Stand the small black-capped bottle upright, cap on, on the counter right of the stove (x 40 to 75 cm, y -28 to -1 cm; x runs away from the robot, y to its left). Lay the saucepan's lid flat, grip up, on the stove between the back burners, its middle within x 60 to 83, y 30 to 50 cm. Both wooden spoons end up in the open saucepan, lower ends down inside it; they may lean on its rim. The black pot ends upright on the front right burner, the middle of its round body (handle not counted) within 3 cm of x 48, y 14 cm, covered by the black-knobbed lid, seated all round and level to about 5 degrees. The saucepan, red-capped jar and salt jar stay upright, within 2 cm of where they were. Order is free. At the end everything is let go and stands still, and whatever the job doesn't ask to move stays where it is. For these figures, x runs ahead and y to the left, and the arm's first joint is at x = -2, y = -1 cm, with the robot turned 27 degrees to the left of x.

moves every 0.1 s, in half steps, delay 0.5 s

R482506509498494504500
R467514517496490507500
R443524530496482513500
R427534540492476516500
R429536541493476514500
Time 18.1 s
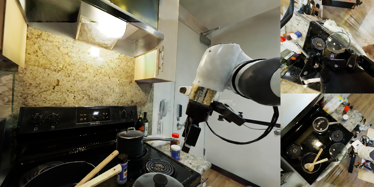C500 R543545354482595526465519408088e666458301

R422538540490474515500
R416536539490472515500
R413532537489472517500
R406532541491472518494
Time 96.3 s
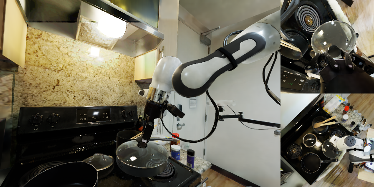C500 R503550362474596505495504400053e628450327

R413498464
R429498472
R427500471503504495490
R427500471504504493490
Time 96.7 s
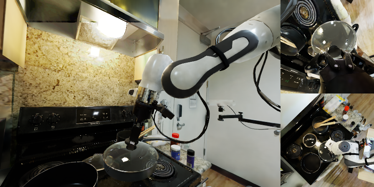C500 R492550357474596507494505400053e619451327

R418498466505504494490
R433498474505504494490
R429500472505504494490
R427500473505504494490
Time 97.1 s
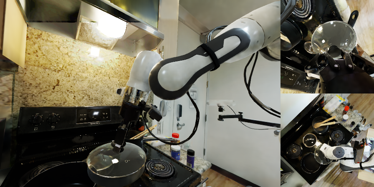C500 R480550352473596508495507400053e611453325

R423498471505504494490
R434498476505504494490
R442498478505504494490
R448498483505504494490
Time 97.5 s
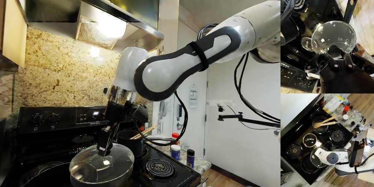C500 R470550347473596510494509401053e602457324

R455496487504502496490
R461496488503502495490
R469496491503502495490
R479496494503504495490
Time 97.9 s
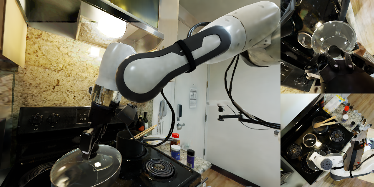C500 R460550342473596512494510401053e594461323

R483496494503504495490
R486496493503504495490
R486496493503504495490
R486496493503502495490
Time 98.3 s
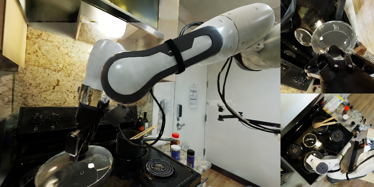C500 R453550339474596512494511401053e588464322

R489498495503502495490
R494498499503502495490
R498498499503502495490
R502496501503504495490
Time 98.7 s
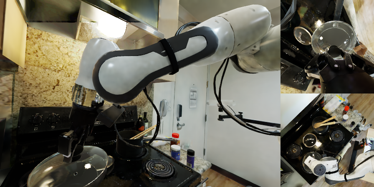C500 R450550338474596513494512401053e586466321

R504496502503504495490
R506496501503502495490
R506496501503502495490
R504496500
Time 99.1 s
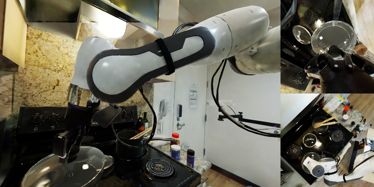C500 R448550337474596513494512401053e584468321

hold
hold
hold
R500502504
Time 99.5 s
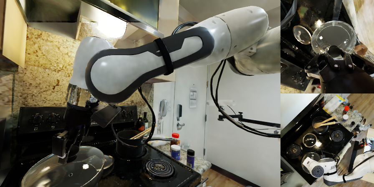C500 R449550337475596514493512401053e583468321

hold
hold
hold
hold
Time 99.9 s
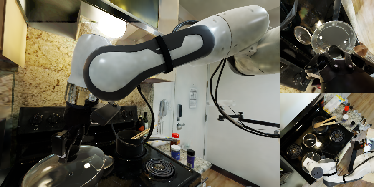C500 R449549337476596514493513401053e583468321

hold
R489500499
R479500501
R470500503
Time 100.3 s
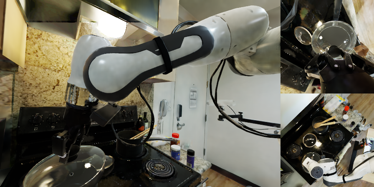C500 R449550337476596515493513401053e583469321

R462502504
R462504504499500502490
R465504503
R474510503
R485514504
R492520503
R496524503
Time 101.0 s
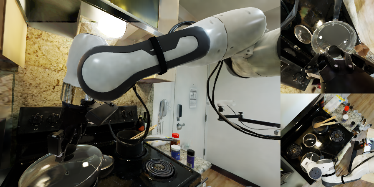C500 R445549338476596516493514401053e580471320

R496526500
R494526499
R493520492
R492512485
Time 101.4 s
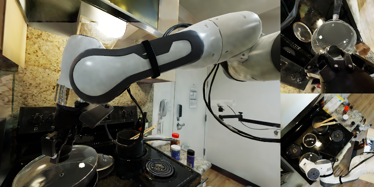C500 R442551338476596516493515401053e578473320

R490506479
R491504473497500505490
R491506478495500506490
R491510487493500505490
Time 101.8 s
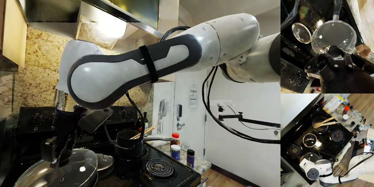C500 R443554338477596516493515401053e577474320

R492514494491500505490
R494518495488500505490
R495520497486500506490
R496522500484500505490
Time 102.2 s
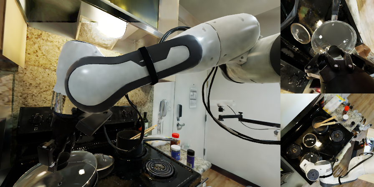C500 R442555335477596516493515401053e576475319

R499524502482498505490
R502524505480498504490
R504526506482496505490
R504524506484494505490
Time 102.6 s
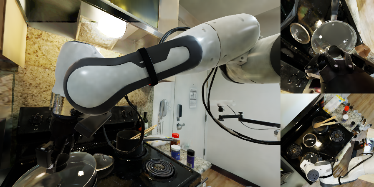C500 R442556335477596515492514401053e576475320

R504524504486494506490
R504518500487494505490
R505516498488494505490
R504516500488494505490
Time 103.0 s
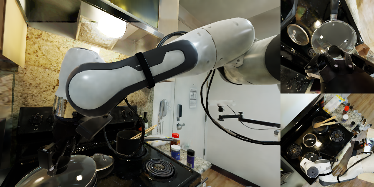C500 R442559337477597511490509401053e575476321

R505518503488494505490
R505516503488494505490
R505512503491494505490
R506512501491494505490
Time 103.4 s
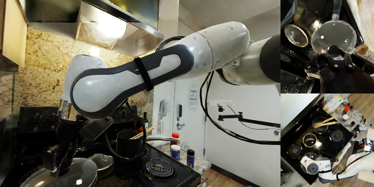C500 R442562339477597509490507401053e575476322

R507510499492494503490
R507510499492494503490
R507510499492496503490
R507508499494496504490
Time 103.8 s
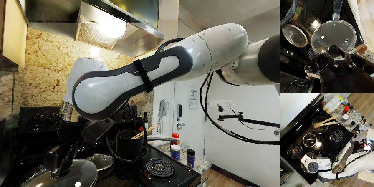C500 R442563339476597507490505401053e575476323

R509506500
R510504498
R508502497
R508502497
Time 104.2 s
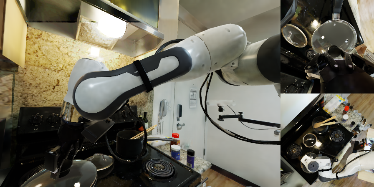C500 R442563339475597505491503400053e576476324

R506502496
R504502496
R504502496
R504502497
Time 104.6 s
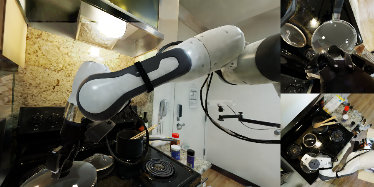C500 R442564340473596503493501400053e576475325

R504502497
R504502497
R504502497
R502502496
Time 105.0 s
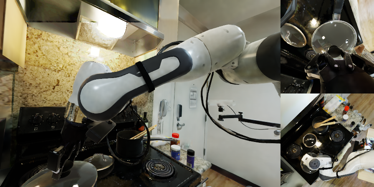C500 R443564340473596503493501400053e577474325

R502502496
R502502496
R502502496
R502504496499500497523
R502506496499500497523
R502506496499500497523
R497500501500502500515
R500472504501502503505
R506446505
R537450503500502504495
R565464499500504504500
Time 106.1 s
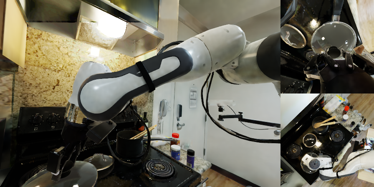C500 R444565338475597503493501400070e577474325

R586482498502504505500
R594502495501504507494
R597514494502504510494
R594518495502506510500
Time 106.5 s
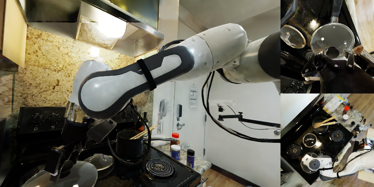C500 R445561338475597502494501400075e579472324

R575514497502506510500
R563508498504506511500
R551504501504504511500
R541502502504504511500
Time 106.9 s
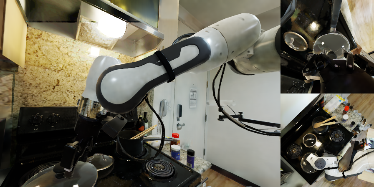C500 R457561337475597501493500400065e588465324

R531500504504504511500
R524498505505504509500
R513494504505504509500
R508492506505504509495
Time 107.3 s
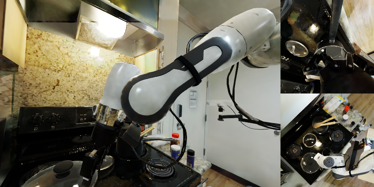C500 R469565335474597501492499400065e596459324

R504492506505504509495
R504492506505504509500
R504492506505504509500
R499490506505502509500
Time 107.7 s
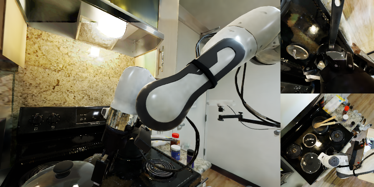C500 R475567335473596501492499400065e601457324

R494488508505502509500
R489486508505502509500
R485486508505502509500
R482486509505502507500
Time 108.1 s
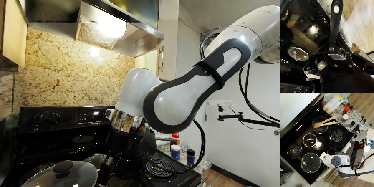C500 R478568334473596501491498400060e603456324

R482488509505502507500
R485490508504502506500
R488492505
R494496504
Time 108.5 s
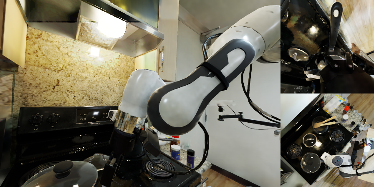C500 R480568334472596501491498400060e604455324

R496498503
hold
hold
R492520503
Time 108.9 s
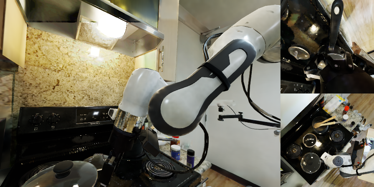C500 R478566335469595502491499400060e604455324

R485542504
R475570505
R468594506
R471588506
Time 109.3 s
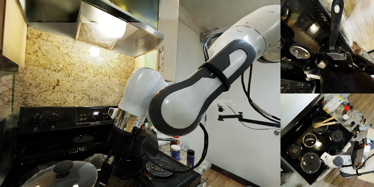C500 R478566335469595503490500400060e603456324

R466588506
R459586506
R459574506
R462564506
R471544506
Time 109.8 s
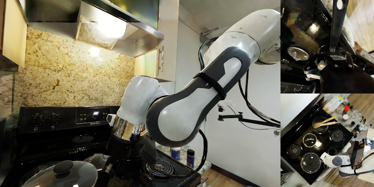C500 R476575335469595503490500400060e599458324

R476526504
R481514502
R483510503
R486512502497500501460
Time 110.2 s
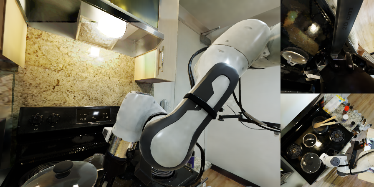C500 R473585336469595504490501400060e592462324

R487514503497500501460
R488514501496500500460
R491512500498498499460
R492506498498498499464
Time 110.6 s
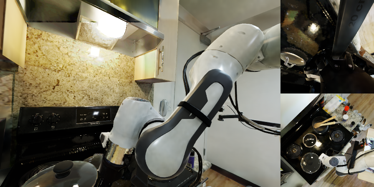C500 R472587336469595504490501400060e589464324

R494506499498498499470
R494506499498498499470
R496506500498498499470
R496506500
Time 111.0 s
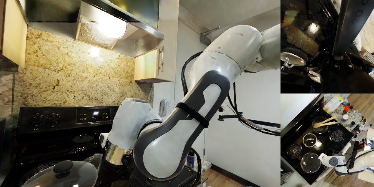C500 R471588336469595504490501401031e588464324

R496506500
R496490500
R497474501
R500454500
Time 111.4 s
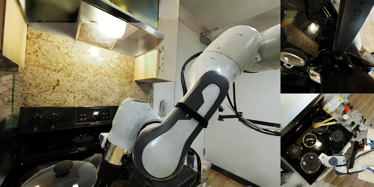C500 R471588336469595504489500401030e588464324

R500436500
R500428500
R502422501
R502426501
